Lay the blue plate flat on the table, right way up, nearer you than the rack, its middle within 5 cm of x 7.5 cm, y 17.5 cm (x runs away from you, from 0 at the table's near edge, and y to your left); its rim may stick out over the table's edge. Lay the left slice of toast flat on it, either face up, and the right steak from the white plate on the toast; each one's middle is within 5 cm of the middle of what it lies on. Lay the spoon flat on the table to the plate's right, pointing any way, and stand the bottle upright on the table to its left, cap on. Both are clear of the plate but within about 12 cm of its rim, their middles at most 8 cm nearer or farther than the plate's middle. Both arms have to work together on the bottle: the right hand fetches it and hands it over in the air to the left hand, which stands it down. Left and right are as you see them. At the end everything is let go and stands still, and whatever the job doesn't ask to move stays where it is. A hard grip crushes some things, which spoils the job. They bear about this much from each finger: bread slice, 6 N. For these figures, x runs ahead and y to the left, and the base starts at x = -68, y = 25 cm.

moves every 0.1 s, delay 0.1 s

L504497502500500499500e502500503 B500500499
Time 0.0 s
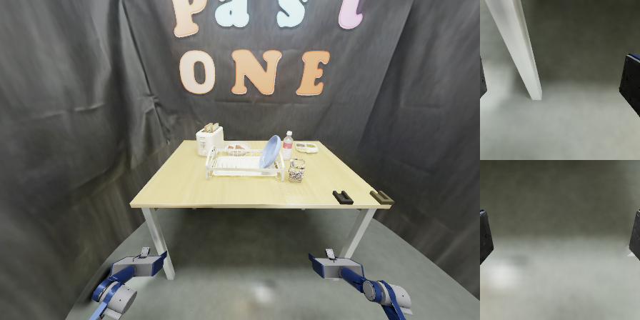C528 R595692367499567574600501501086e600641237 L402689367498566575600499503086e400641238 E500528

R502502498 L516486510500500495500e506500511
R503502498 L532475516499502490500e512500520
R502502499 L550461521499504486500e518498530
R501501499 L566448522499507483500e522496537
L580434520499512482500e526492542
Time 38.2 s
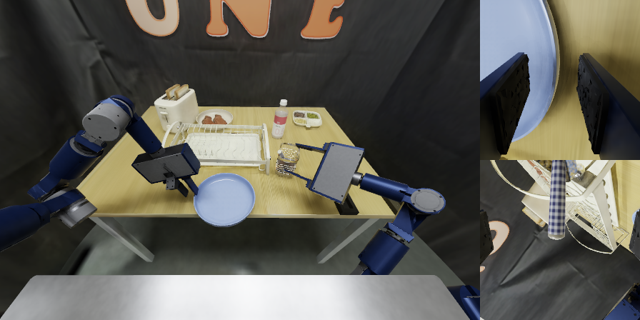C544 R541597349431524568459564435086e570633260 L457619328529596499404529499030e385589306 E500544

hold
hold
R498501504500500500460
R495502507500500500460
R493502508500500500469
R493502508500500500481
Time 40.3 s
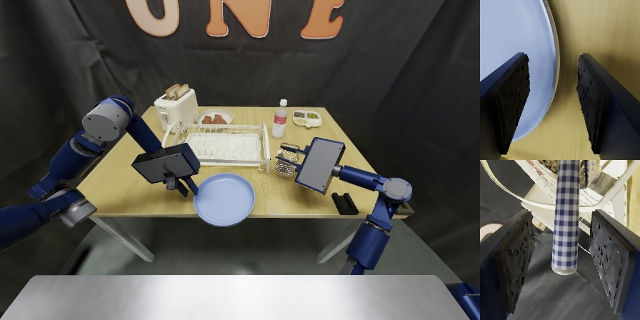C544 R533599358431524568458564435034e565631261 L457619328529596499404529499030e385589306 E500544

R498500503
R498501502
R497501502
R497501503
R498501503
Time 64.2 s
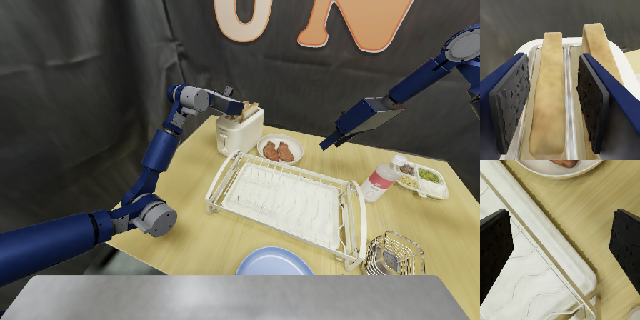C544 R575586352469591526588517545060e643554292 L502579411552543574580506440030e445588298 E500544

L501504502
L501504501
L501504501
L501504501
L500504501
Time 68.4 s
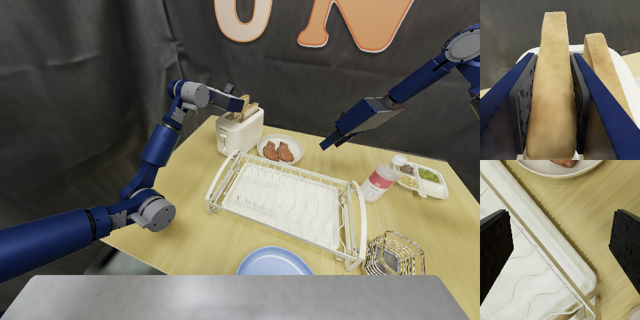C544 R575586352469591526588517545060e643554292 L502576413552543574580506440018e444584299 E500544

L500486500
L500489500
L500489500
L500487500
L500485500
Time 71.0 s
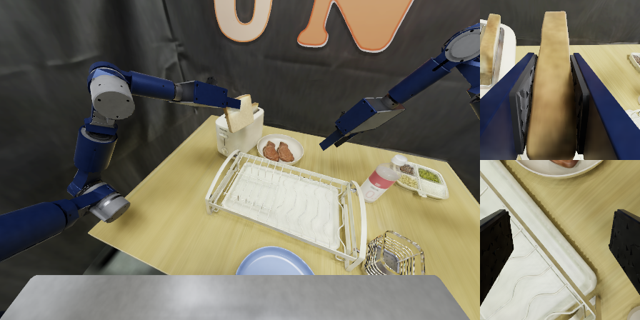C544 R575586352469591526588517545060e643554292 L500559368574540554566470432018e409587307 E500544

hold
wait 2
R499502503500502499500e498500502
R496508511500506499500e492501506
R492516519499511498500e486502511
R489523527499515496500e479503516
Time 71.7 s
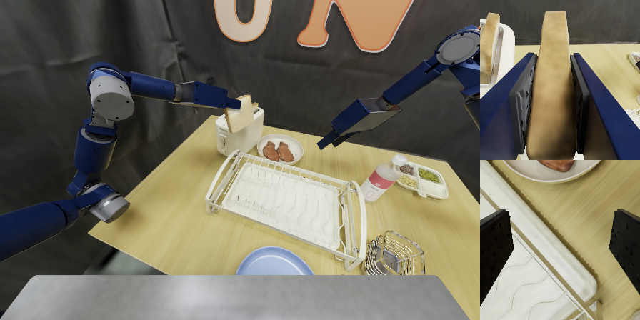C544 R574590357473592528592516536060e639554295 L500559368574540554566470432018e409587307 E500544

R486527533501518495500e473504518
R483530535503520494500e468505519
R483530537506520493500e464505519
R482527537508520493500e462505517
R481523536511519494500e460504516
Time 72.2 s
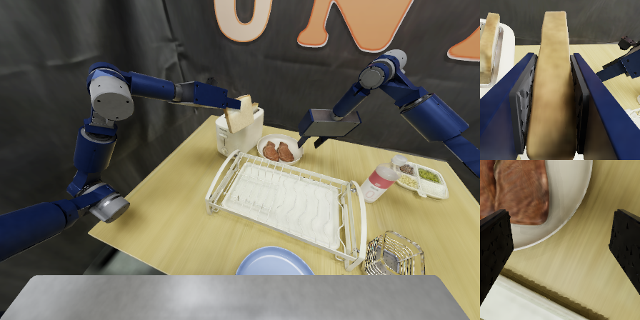C544 R567604375495591540600505502060e625556303 L499559368574540554567470432018e409587307 E500544

R480517534513516494500e461504513
R480511531514513494500e462503510
R480505526514511496500e466503508
R482501521513508497500e472502505
R486498515510505498500e479501503
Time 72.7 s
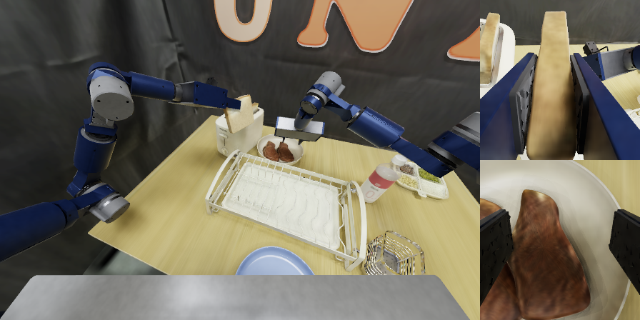C544 R558610392517578560597500474060e607558309 L499559368574540554567470432018e409587307 E500544

R491498508506502499500e488501501
R496500503e496500500
hold
hold
hold
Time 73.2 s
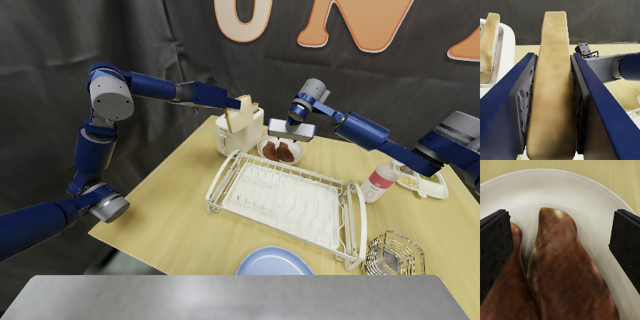C544 R554610395520573566596500471060e601559310 L499559368574540554567470432018e409587307 E500544

hold
R501502502
R502505505
R503508507
R503509508500501500500
R503509508
R502507506
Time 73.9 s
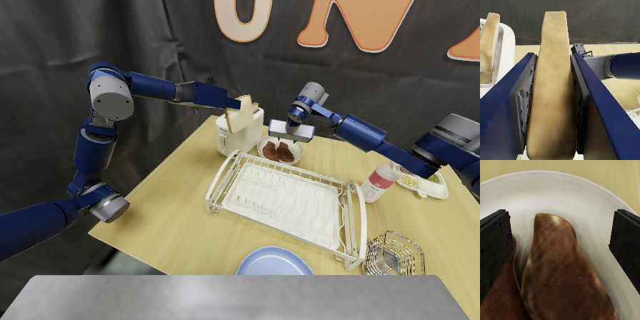C544 R556614399520573565595501470060e601560310 L499559368574540554567470432018e409587307 E500544

R502507504
R501507504
R501507504
R501507503
R501506503499501500500
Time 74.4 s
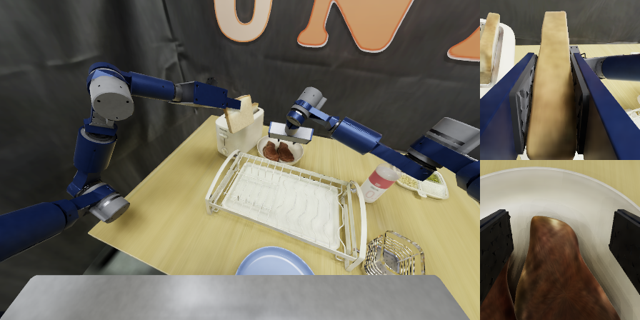C544 R557618401520573565595501470060e600562310 L499559368574540554567470432018e409587307 E500544

R501505503
R500503502
R500503501
R500504501
R500505501
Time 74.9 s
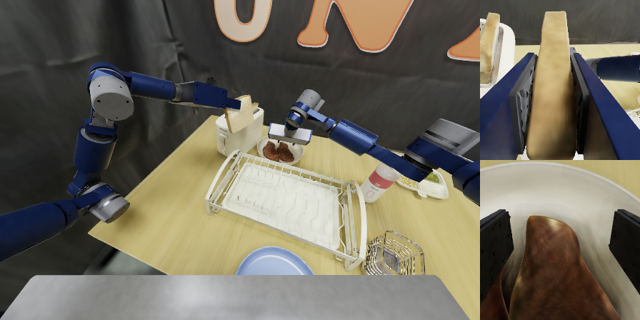C544 R557620402521573565595500469060e599563310 L499559368574540554567470432018e409587307 E500544

R500504501
R500503501
R500503500
R500504500
R500504501
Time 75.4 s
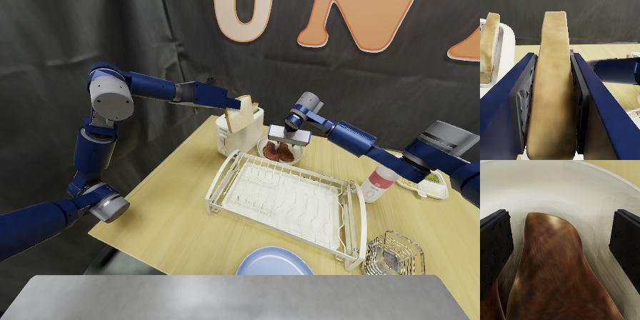C544 R557622403521574565595500469060e598564310 L499559368574540554567470432018e409587307 E500544

R500504501
hold
R500502500
R500503500
R501504500
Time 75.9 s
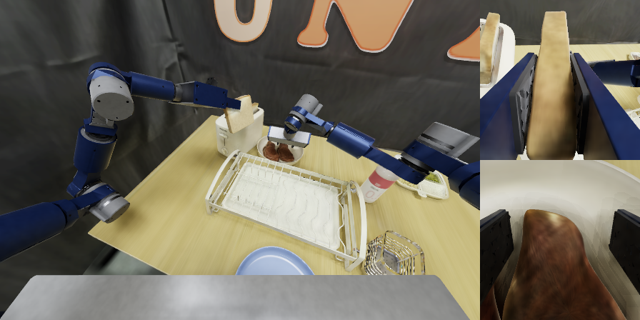C544 R557624403521574565595500469060e598565310 L499559368574540554567470432018e409587307 E500544

R500503501
hold
hold
R500500500500500500460
R500500500500500500460
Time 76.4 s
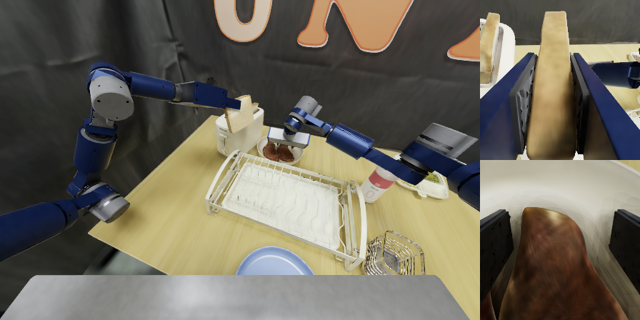C544 R557624403520573565595501469043e598565310 L499559368574540554567470432018e409587307 E500544

R500500500500500500460
R501500500500500500461
R500500500500500500462
R500500500500500500462
R500495500
R500489500
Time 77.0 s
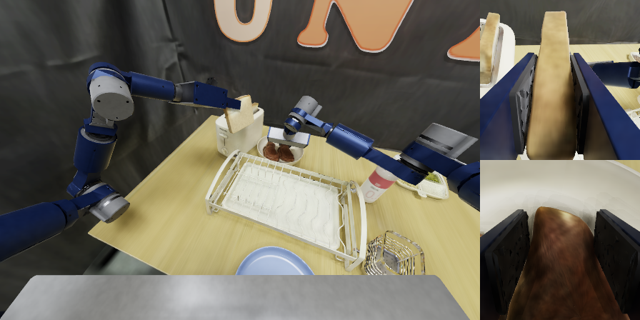C544 R557624403521573565595501469039e598565310 L499559368574540554567470432018e409587307 E500544

R500487500
R500486500
R500486500
R500486500
R500487500
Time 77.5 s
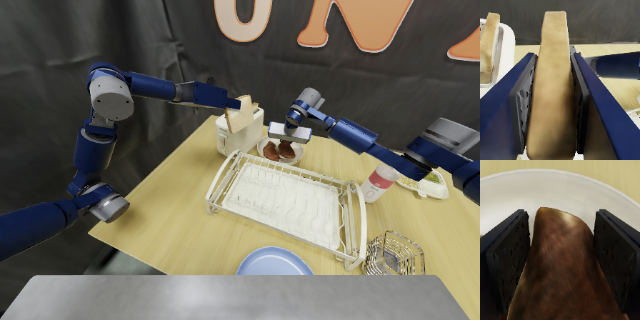C544 R557618403521573565595500469038e598562310 L499559368574540554567470432018e409587307 E500544

R500488500
R500493500
R500498501
hold
hold
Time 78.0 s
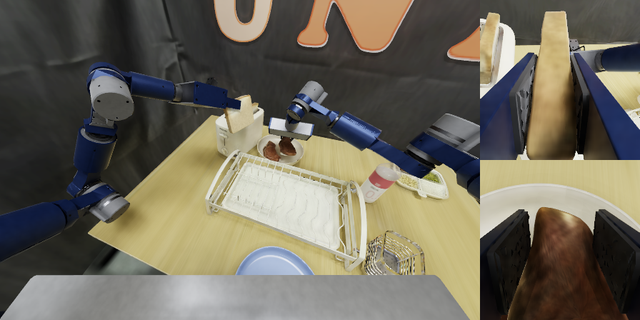C544 R557614403521573565595500469038e599560310 L499559368574540554567470432018e409587307 E500544

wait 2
R497497498500498500490e502499500
R488492492498492500490e506498500
R478484485497485499490e511497499
R471476478497479499490e516495498
R467469471497474499490e520494497
R466464463498470497490e522493497
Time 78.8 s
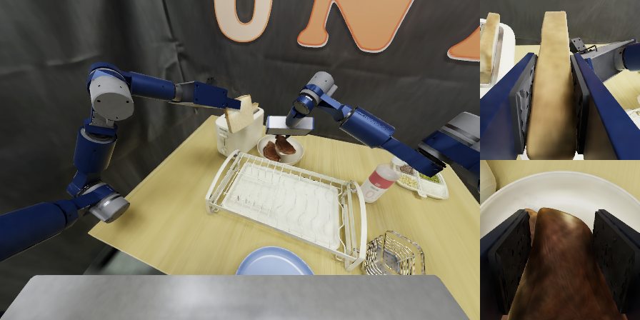C544 R546606395504576565600498497037e604558309 L499559368574540554567470432018e409587307 E500544

R470462458501469496490e523493496
R475463455503469495490e523493495
R482467455504471494490e521493495
R487473460505475494490e518494495
R492481469504481495490e513496496
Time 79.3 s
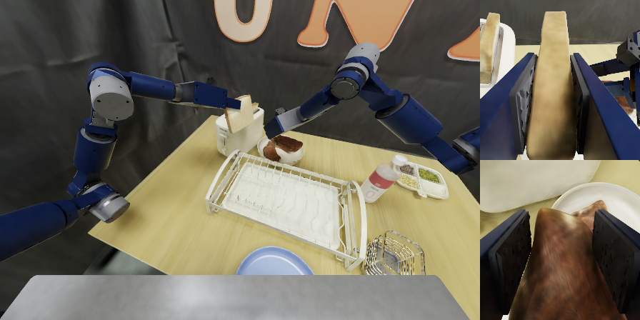C544 R531586369473575560582485556037e615555307 L499559368574540554567470432018e409587307 E500544

R496489481503489497490e507498498
R500496493501497499490e503499499
hold
hold
hold
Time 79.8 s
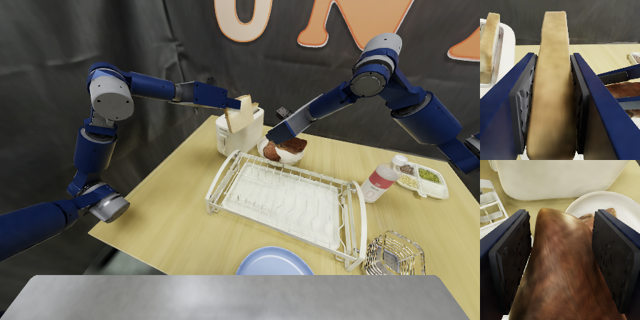C544 R530583364469575559576482563037e618554305 L499559368574540554567470432018e409587307 E500544

hold
B496501496
B491502492
B486502488
B483502488
B481502486
B481502486
B481502486
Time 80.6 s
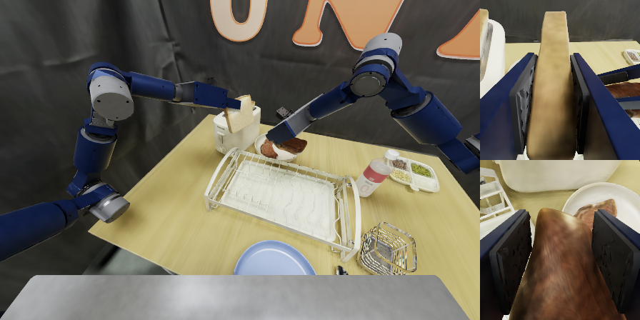C543 R529583372469575559576482563036e617553315 L498558377574540554566470432018e408587316 E500544

B481501486
B481501486
B481501486
B481501486
B481501486
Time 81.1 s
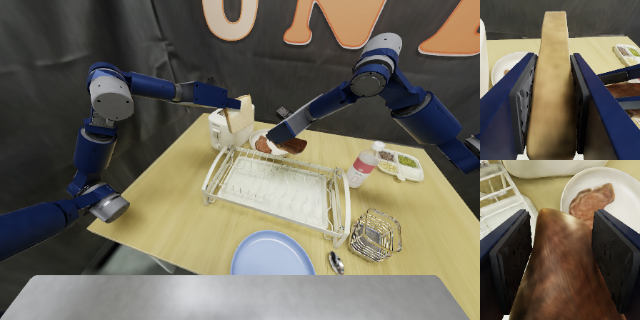C544 R531579367469575559575482563036e619550310 L501555371574540554567470432018e410584310 E500544

B481501486
B481501486
B481501486
B481501486
B482501486
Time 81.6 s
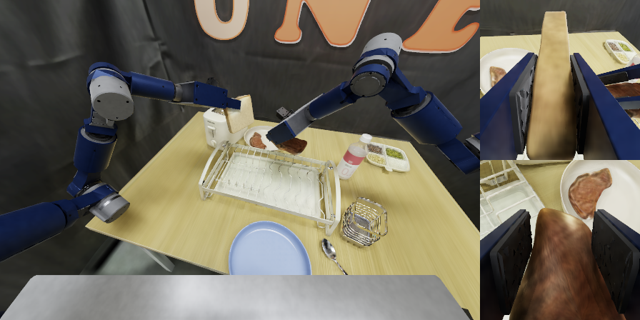C544 R529581364470575559576482562036e617552306 L499557369574540553566470431018e407586309 E500544

B482501486
B482501486
B481501486
B481501486
B481502486
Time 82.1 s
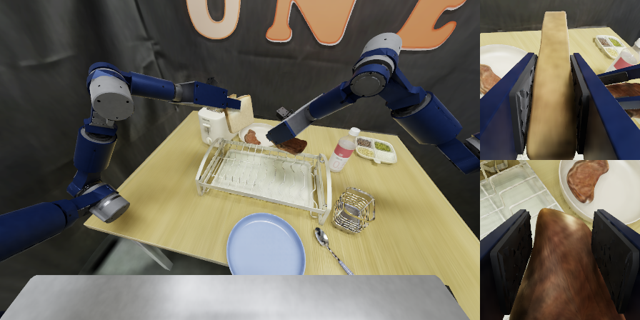C544 R531582365470575559576482562036e619552306 L501557369574540553566470431018e409586310 E500544

B481502486
B481501486
B481501486
B481501487
B481501486
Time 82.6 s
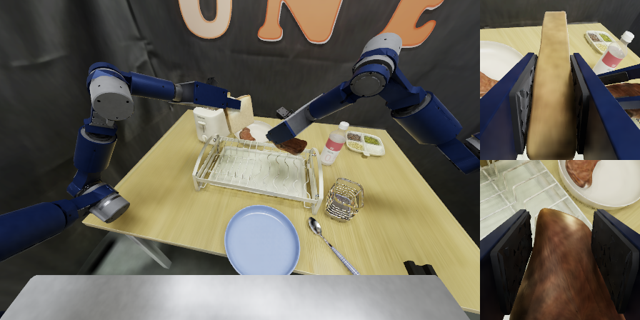C544 R524584368469575559575482563036e613554311 L494559372573540555567470432018e404588310 E500544

B481501486
B481501486
B482501486
B482501486
B482501486
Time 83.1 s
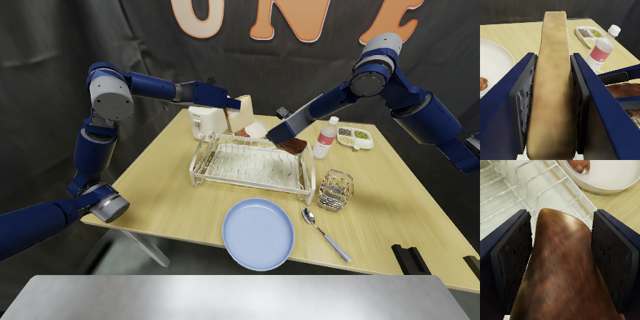C543 R528581366469575559576482563036e617551308 L498556371574540554566470432018e408585310 E500544

B481501486
B481501486
B481501486
B481501486
B481501486
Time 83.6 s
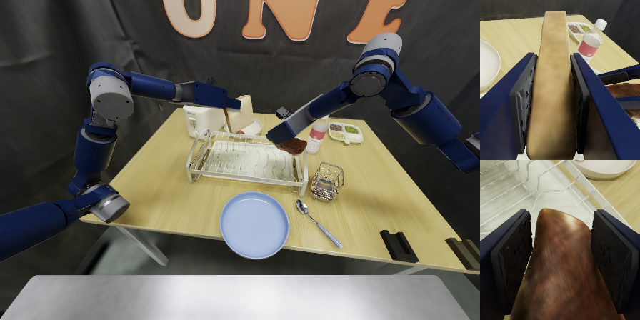C543 R533581367469575559575482563036e621551310 L503556371574540554567470432018e412585310 E500544

B481501486
B481501486
B482501486
B482501486
B482501486
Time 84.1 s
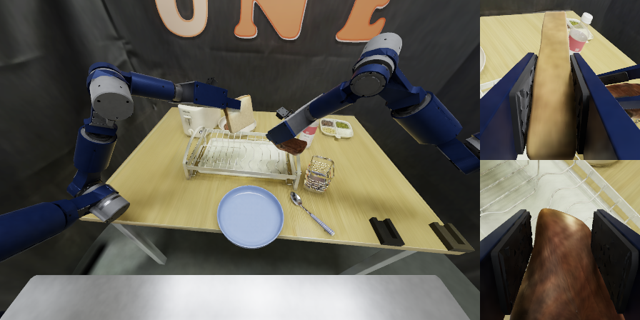C544 R528582365470575559577482562036e616552306 L498557370575540553565470431018e407586311 E500544

B482502486
B481502486
B481502486
B481502486
B481502486
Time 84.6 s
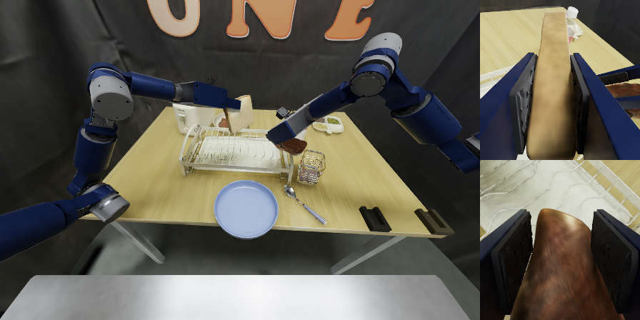C544 R529581368469575559576482562035e616552310 L498557372574540554566470431018e407586312 E500544

B482503486
B482503486
B482503486
B486502490
B491502495
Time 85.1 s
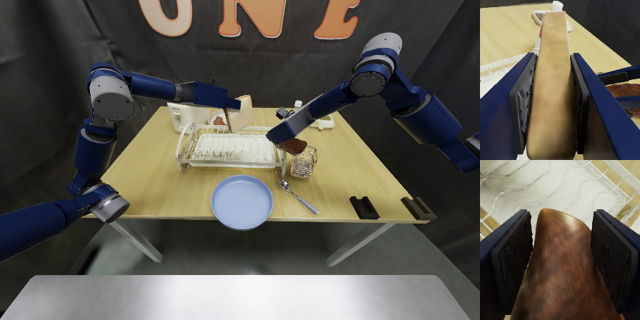C544 R530583367469575559575482563035e618553311 L500558371573540555567470432018e409587310 E500544

hold
hold
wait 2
L501508497496501499500e503504498
L502531489484501495500e510520491
L504557478471501491500e518538481
